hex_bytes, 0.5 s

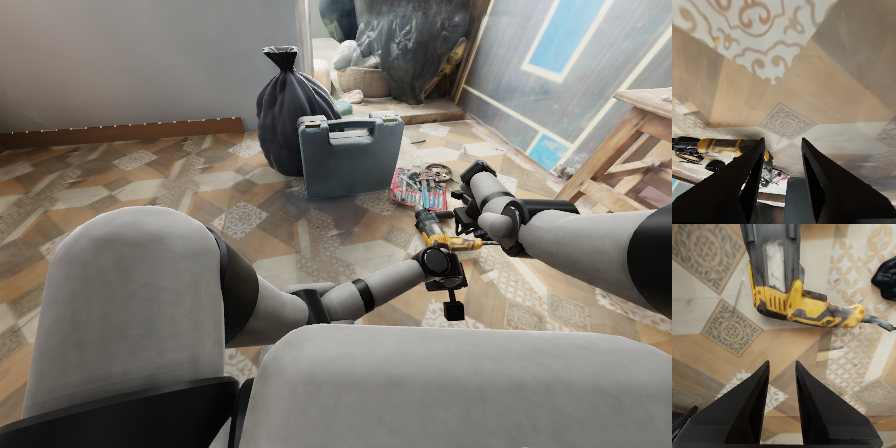R 422 573 501, -1 100 3, 99 0 15, 28. L 292 609 337, 10 94 32, -99 11 -2, 40. Base. Camera 733, 0 73 69, 100 0 0

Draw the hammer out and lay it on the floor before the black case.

800800800800800800B0980080080080080080090893285F7DC
